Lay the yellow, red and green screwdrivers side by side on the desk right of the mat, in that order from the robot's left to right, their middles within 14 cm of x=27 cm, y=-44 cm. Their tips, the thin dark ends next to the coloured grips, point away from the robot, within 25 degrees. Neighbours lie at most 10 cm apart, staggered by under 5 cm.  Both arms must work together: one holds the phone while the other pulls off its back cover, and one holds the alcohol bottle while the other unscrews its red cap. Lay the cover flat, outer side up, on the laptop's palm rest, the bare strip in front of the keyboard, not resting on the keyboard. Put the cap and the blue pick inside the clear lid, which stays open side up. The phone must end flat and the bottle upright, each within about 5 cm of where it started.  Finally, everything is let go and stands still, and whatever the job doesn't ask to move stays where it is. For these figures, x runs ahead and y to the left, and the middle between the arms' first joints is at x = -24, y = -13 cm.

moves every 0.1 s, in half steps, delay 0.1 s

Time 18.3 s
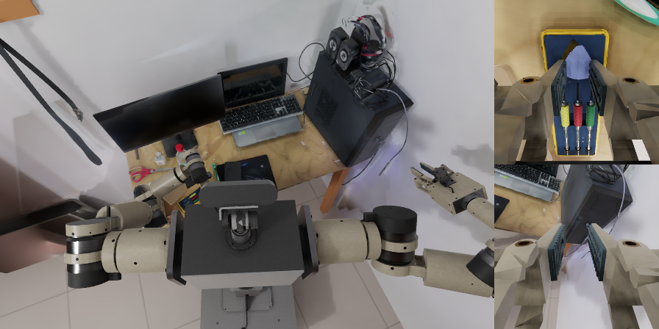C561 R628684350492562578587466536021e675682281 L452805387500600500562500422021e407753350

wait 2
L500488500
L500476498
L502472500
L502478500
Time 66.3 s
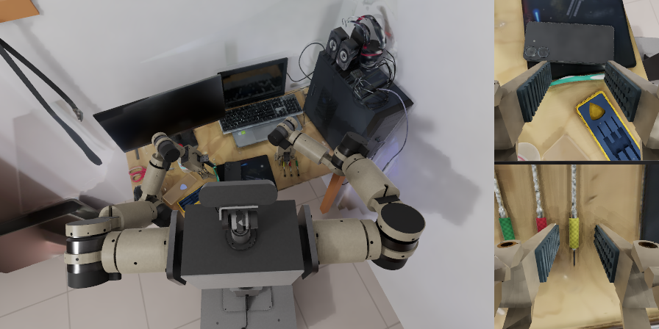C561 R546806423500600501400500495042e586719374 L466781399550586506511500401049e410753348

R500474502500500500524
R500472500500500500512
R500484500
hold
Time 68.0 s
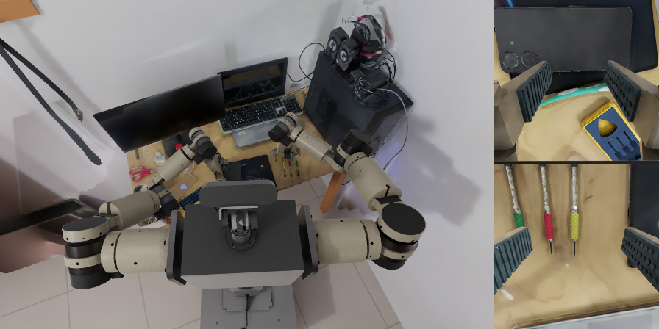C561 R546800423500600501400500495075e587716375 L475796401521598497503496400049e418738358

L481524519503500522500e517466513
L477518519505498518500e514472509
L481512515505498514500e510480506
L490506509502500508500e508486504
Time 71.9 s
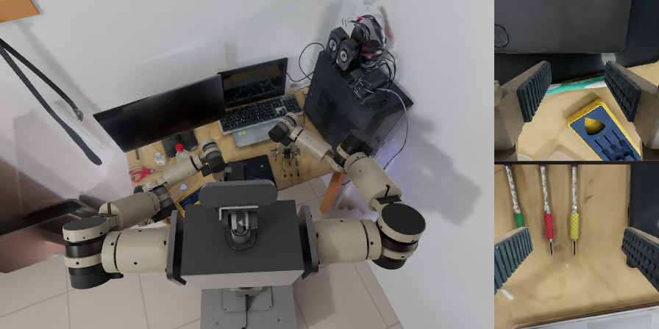C561 R546800423500600500400500495075e587716375 L474801394509600501504501400049e419740357

L499504486e494512494
hold
hold
hold
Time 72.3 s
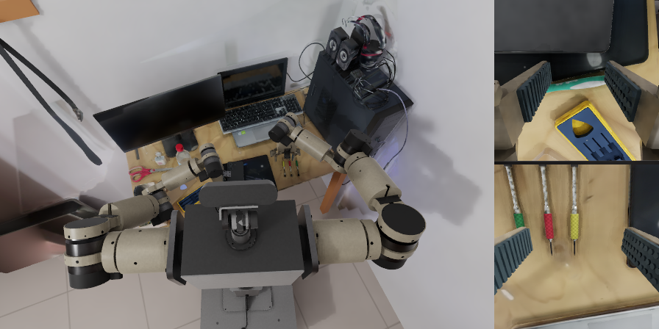C561 R546800423500600500400500495075e587716375 L474801391510599501504501400049e417743355

hold
L500508500500500498471
L500516500500502498471
L500518500500502500481
L500518500
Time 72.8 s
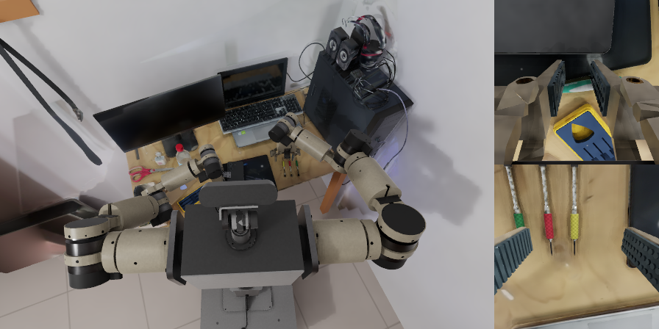C561 R546800423500600500400500495075e587716375 L475803391511599501504500400022e417744355

L500514500
L500512500
L502508500e510506491
L504504500e514504491
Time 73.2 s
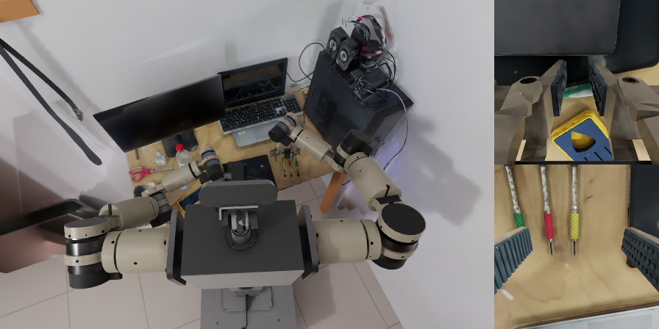C561 R546800423500600500400500495075e587716375 L475806391511599501504501400021e417745354

L514502497498494500500
L520500495500490500500
L520498497500488500500
L518500497500488500500
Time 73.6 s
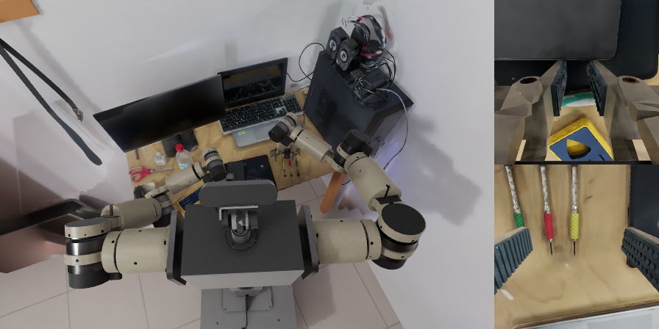C561 R546800423500600500400500495075e587716375 L477807390510599501509500400021e420746352

L520500497500488500500
L520500497500488500500
L518500497500488500500
L518500497500488500500
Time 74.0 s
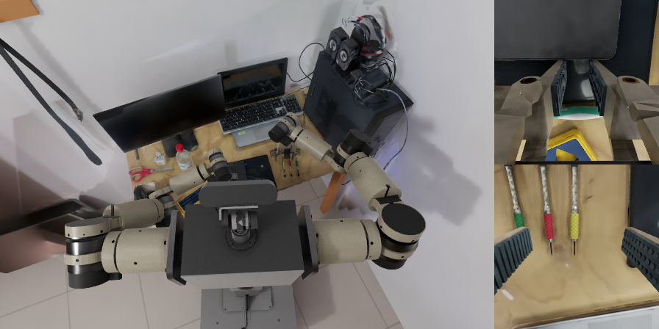C561 R546800423500600500400500495075e587716375 L482807390510599502519500402021e424745351

L520500499500488500500
L520500499500488500500
L518498499500488500500
L518500499500488500500
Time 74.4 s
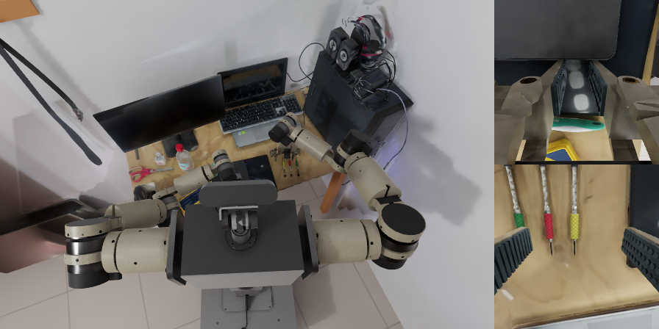C561 R546800423500600500400500495075e587716375 L486807389510599503528500404021e428744350

L508490498
L494480498
L492478500500500500529
L494476498500500500529e489492513
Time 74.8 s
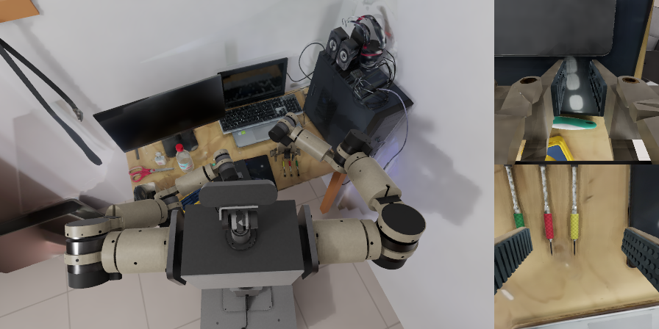C561 R546800423500600500400500495075e587716375 L487804389509599504532500405026e429743350

L496474498500500498519e487490515
L492474502
L494478500
L498490500
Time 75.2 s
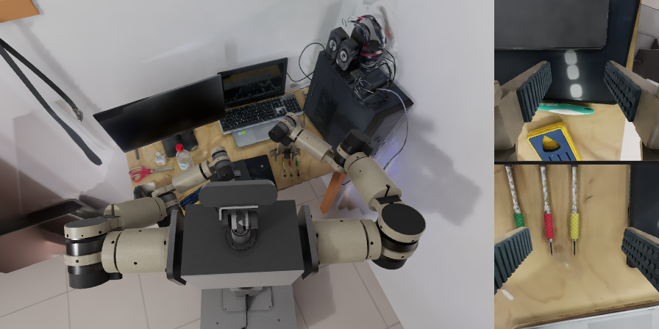C561 R546800423500600500400500495075e587716375 L485799388510599503532500405049e427741352

hold
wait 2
L498502504500504502500e500494504
L493508516500514502500e493484514
L484516531498522502500e485474525
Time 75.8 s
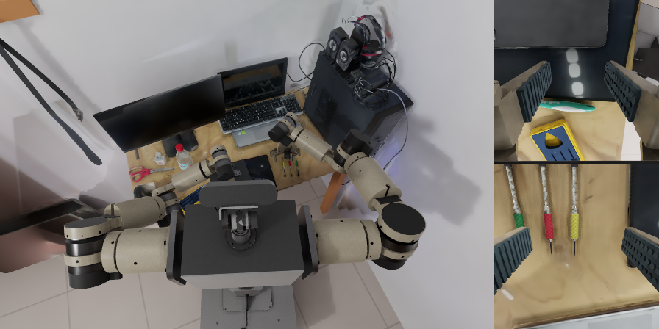C561 R546800423500600500400500495075e587716375 L485798389510599503529500404049e427740354

L474520547498528502500e478462533
L465516558498530500500e474456537
L459510566498526498500e474450535
L456502570502522496500e474448533
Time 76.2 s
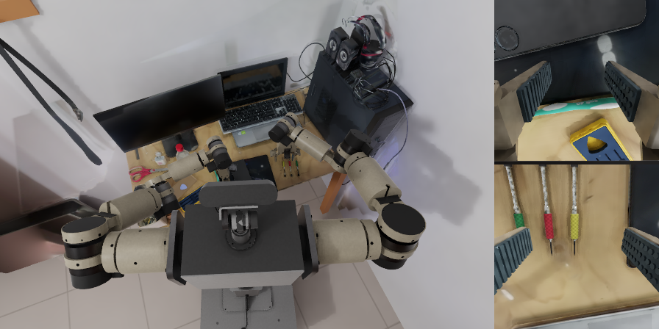C561 R546800423500600500400500495075e587716375 L479802400510599499508498400049e422732360

L459496566504516496500e475452527
L465494554502510496500e483460519
L478494535502506496500e489476511
L491496514e494494504
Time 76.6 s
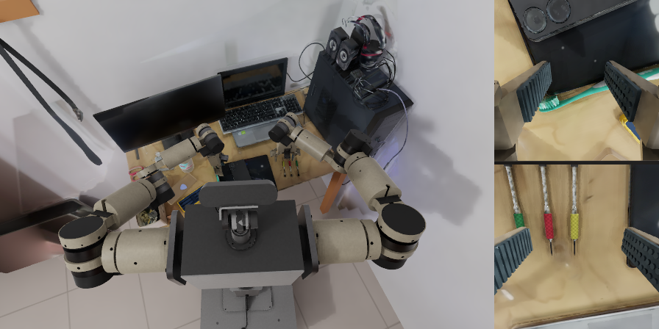C561 R546800423500600500400500495075e587716375 L471802412514599499496500400049e418723365

hold
hold
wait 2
R494502502502500498500e496500500
R476504503508498496500e486500495
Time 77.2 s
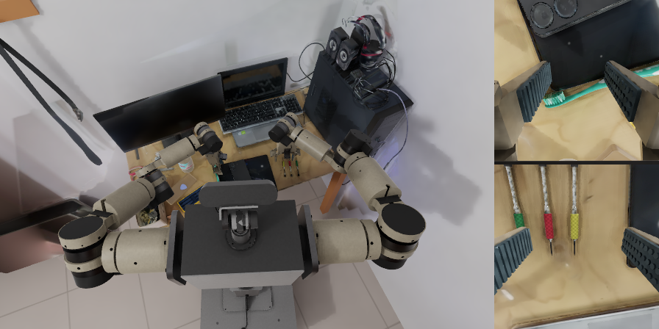C561 R546800423501600501400501495075e587716375 L471802414514599499496500400049e417722366

R452506504518494495500e480502493
R428508500526490495500e470504490
R406508491528488497500e461502486
R391506480530484502500e455498484
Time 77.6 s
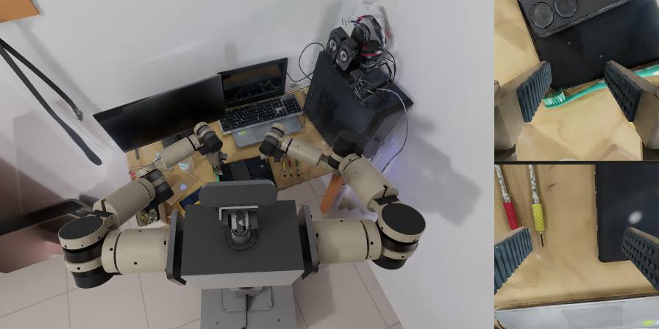C561 R533802423503599517401505490075e582716373 L471802414514599499496500400049e417722366

R384504466530480506500e457498482
R384504454526478507500e457496482
R393506445522478509500e457494482
R409506443518482509500e467496484
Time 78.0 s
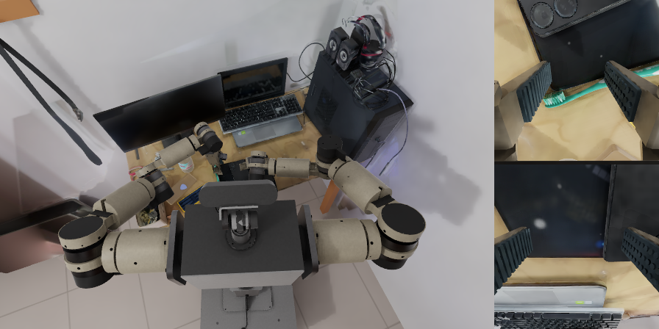C561 R507803415494592538403503477075e572716369 L471802414514599499496500400049e417722366

R434504453512486507500e475496487
R462502468506490504500e488496493
R487500489e498498500
R498500498
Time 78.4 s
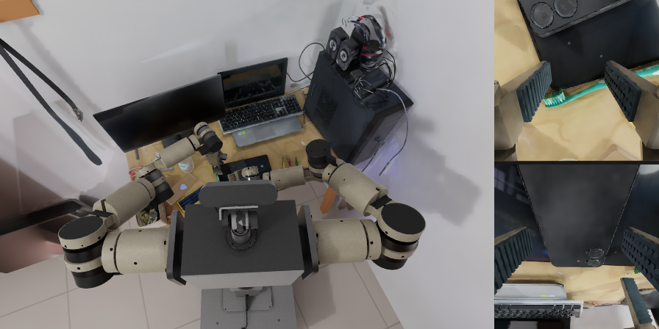C561 R495803407486589543405501468075e567715367 L471802414514599499496500400049e417722366

hold
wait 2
R500504500
R500506502
R500506500
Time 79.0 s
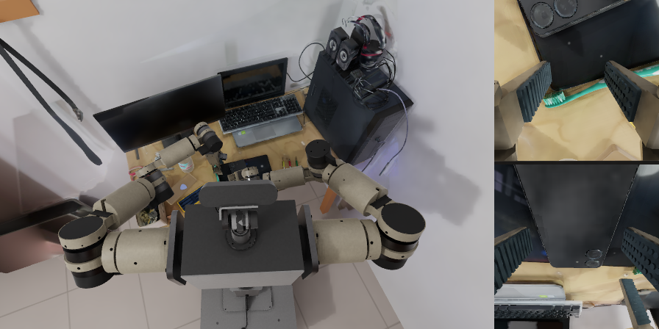C561 R495804407486589544405501468075e567716366 L471802414514599499496500400049e417722366

R500506500
R500506500e506522496
R500504500e506526496
R500506498
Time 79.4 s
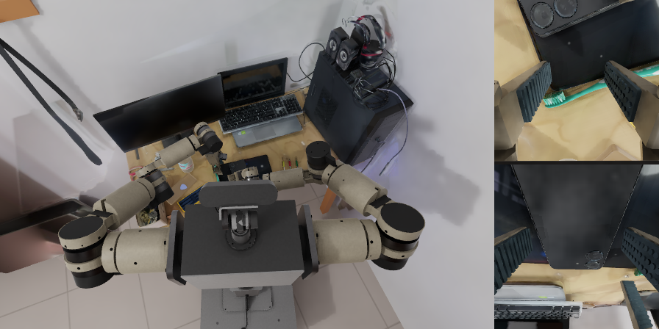C561 R495805407486589544405501468075e567718366 L471802414514599499496500400049e417722366

R500506500
R500506500
R500504500
R500504500e504518496
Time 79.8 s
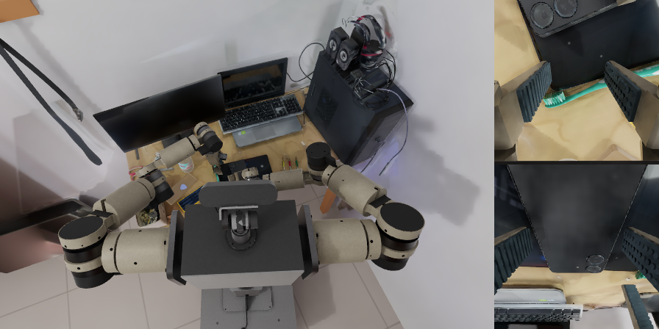C561 R495806407486589544405500468075e567720365 L471802414514599499496500400049e417722366

R500506500e504522494
R500508498
R500504500
R500502500
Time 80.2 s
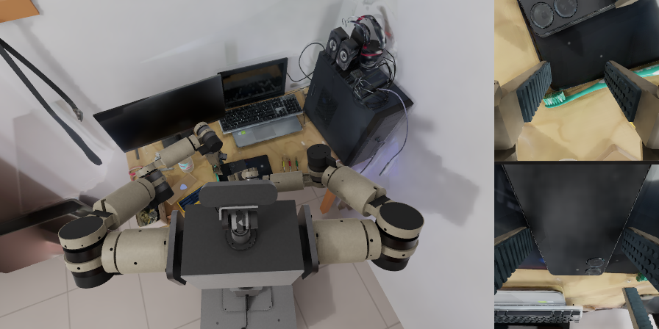C561 R495807407486589544405500468075e568723365 L471802414514599499496500400049e417722366

hold
hold
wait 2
R500502500500500500487
R500500500500500500487
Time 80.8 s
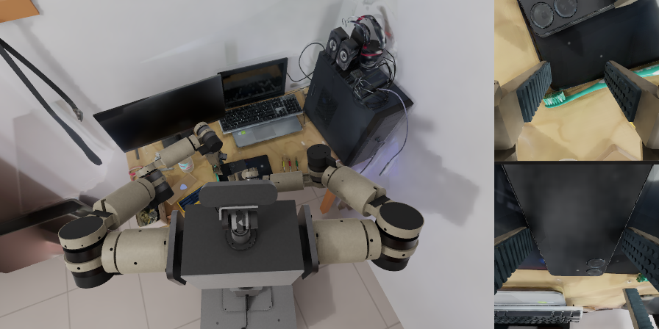C561 R495807407486589544405501468074e568723365 L471802414514599499496500400049e417722366

R500500500500500500490
R500502500500500500491
R500500500500500500491
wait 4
R496500498500490500490
R494500496500482500490
R496500498500482500490
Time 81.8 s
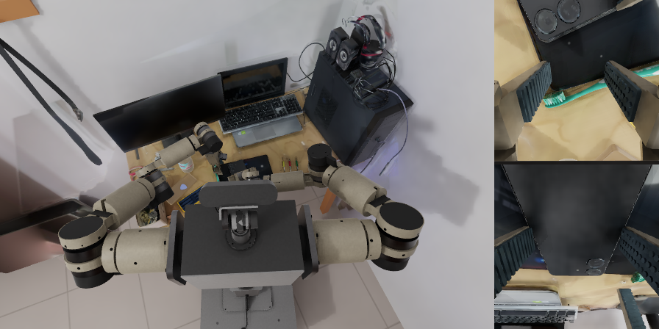C561 R494807407483589543407500463072e569722365 L471802414514599499496500400049e417722366

R494500500500484500490
R494500500500488500490
R496500498500488500490e512512501
R496500498500488500490e512514501
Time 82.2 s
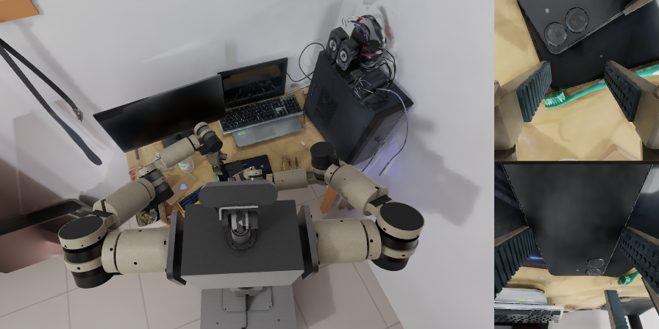C561 R493807406478589541412500452072e571722367 L471802414514599499496500400049e417722366

R496502498498490500490
R496500498500490500490
R496500500500490500490
R498500500500494500490
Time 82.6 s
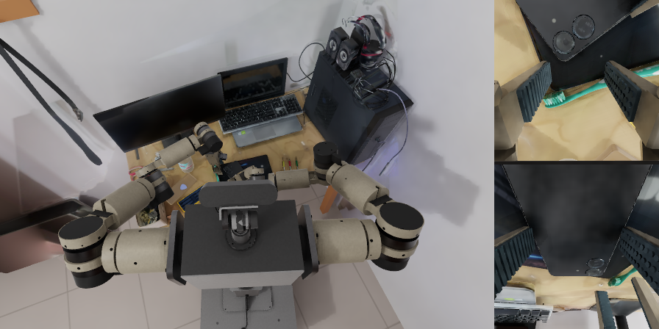C561 R492807405475589538417500445072e573724367 L471802414514599499496500400049e417722366

R498500500500494500490
R496500500500490500490e508512498
R496500500500490500490e510514499
R496502496498490500490
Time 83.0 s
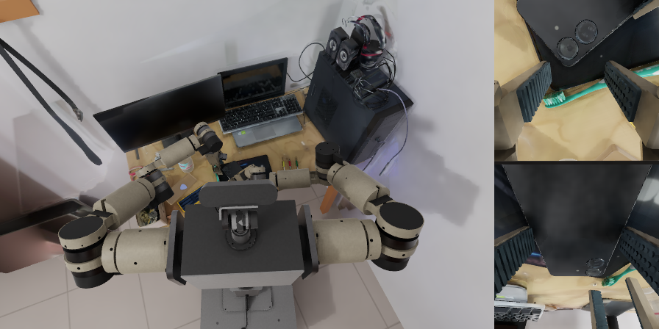C561 R491807405473589537421501439072e574724367 L471802414514599499496500400049e417722366

R496500498500490500490
R496500500500490500490
R498500500500492500490
hold
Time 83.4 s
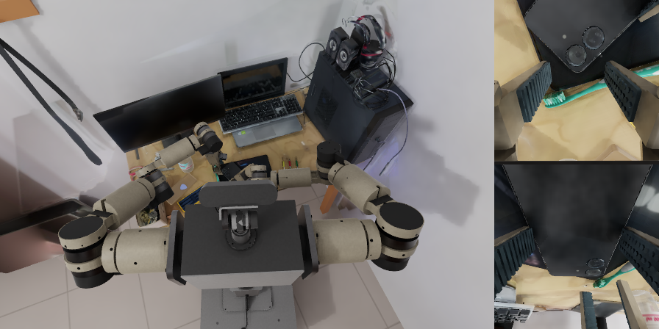C561 R490807405470589534426500433072e575724368 L471802414514599499496500400049e417722366

hold
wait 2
L500510500e504504498
L502530498e506510494
L502532496e506510494
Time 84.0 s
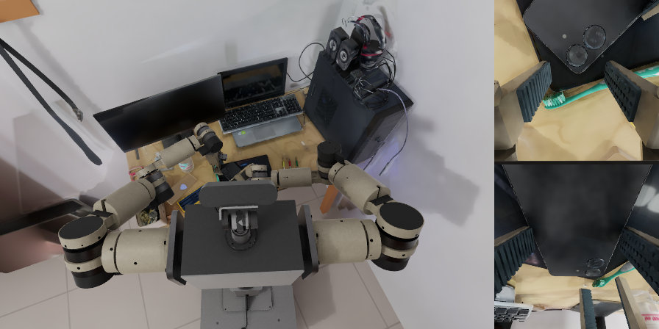C561 R490807405470589534426500433072e576724368 L471804414514599500496500400049e417723366

L498516498e502506498
hold
hold
hold
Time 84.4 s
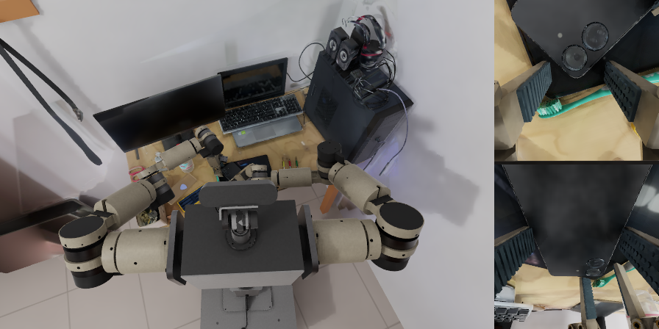C561 R490807405470589534426500433072e576724368 L471807413514599499496500400049e418724365

hold
L500500500500500500488
L500500500500500500488
L500500500500500500492
hold
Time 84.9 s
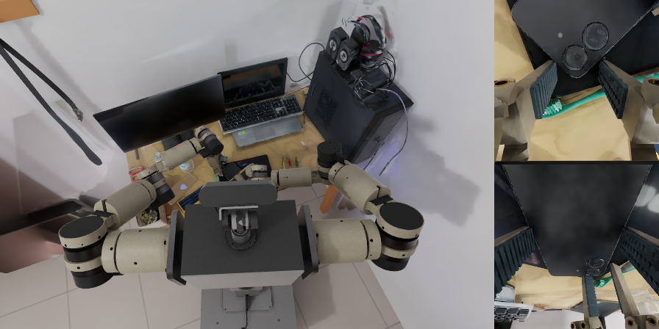C561 R490807405470589534426500433072e576724368 L471807413514599499496500400039e418724365

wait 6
L500500500500500500489
L500500500500500500489
L500500500500500500492
L502500500500500500494
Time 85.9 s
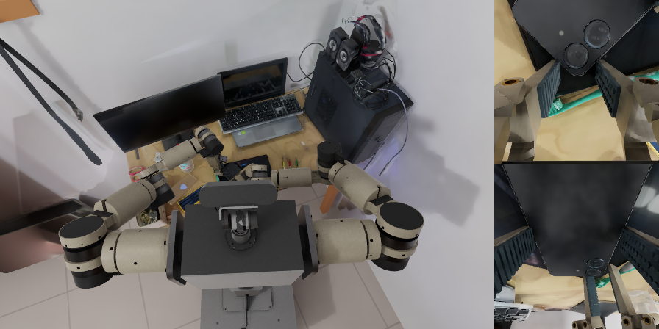C561 R490807405470589534426500432072e576724368 L470807413514599500496500400033e418724365

L502500500500500500495
L500500500500500500495
R500498500 L500500500500500500505
R500496500498500498490
R500496500496500498490
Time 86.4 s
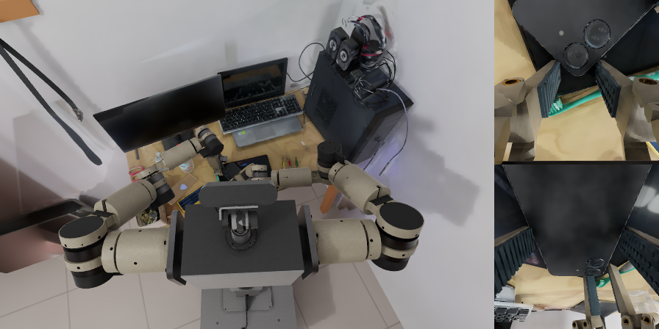C561 R490807405470589533426500432072e575724368 L471807413514599500496500400033e418724365

R498494500496500498490
R498492500494500494490 Le506512492
R498492500492500494490 Le508514492
R498492500492498494490 L504500496
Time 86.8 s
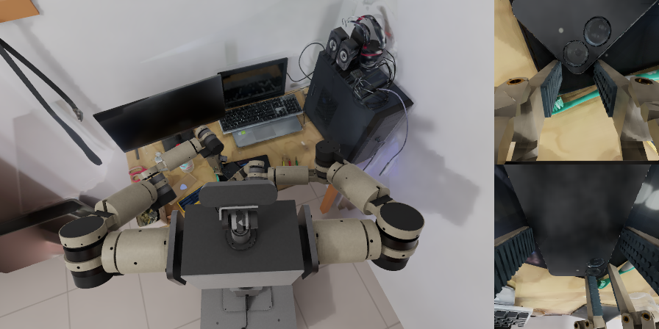C561 R490806405473592530426500433072e572722367 L470807414513599500496500400030e418725364

R498490500494498494490
R498494500e488502491 L500500500500500500516
Re496510496 L500500500500500500516
L500500500500500500510
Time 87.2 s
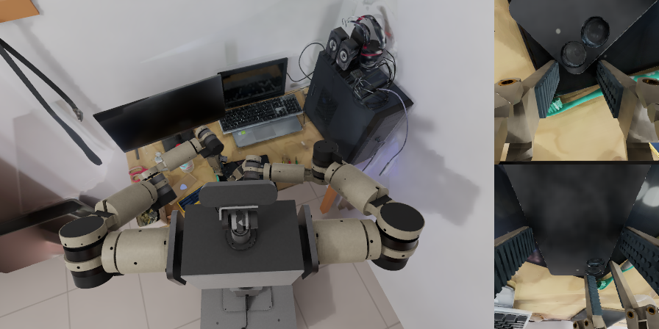C561 R490804405476593526426500432072e569720366 L471807413514599500496500400040e419725364

hold
hold
hold
hold
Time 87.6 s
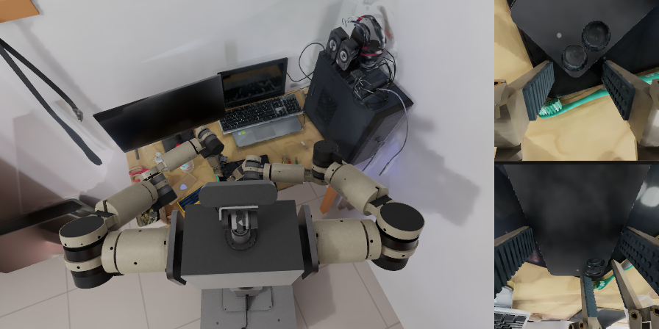C561 R490804405476593526427500432072e569721366 L471807413514599500496500400045e419726364

R500492500 L496488500500500500505
R500486500504500502490 L494476500500500500505
R500484500506502504490 L492474502
R502484500504500504490 L492474502
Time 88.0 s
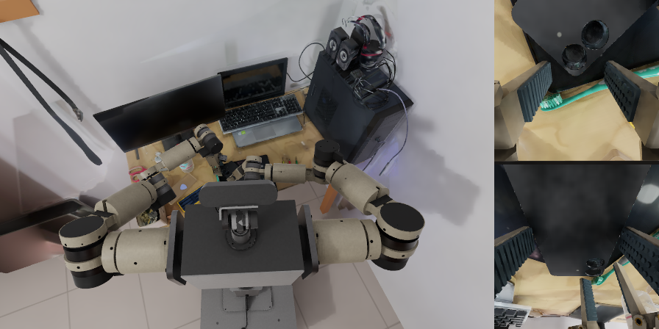C561 R490802405475593528426501432072e571720367 L470803413514599499495500400049e417726364

R500484500504500504490 L492474502
R500488502 L494482502
R502488502502500502490 L494482502500500500505
R500486500504500504490 L490476501500500500505
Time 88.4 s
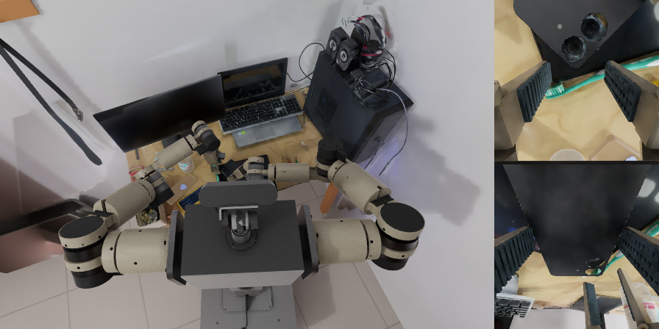C561 R490799405473591530426500432072e573720368 L468799413514599499495500400050e415725365

R500486500e514510503 L490476501
R502484500504500502490 L490476501
R500484500504500504490 L490474501
R500488500 L490478501
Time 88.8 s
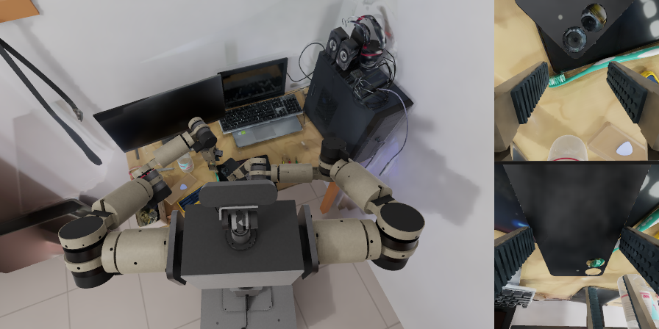C561 R490796405470590533426500432072e576721369 L466793413514599499495500400053e413724366

R500494500 L496490502
hold
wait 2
Re504502500
R502500502502498502490e506504502
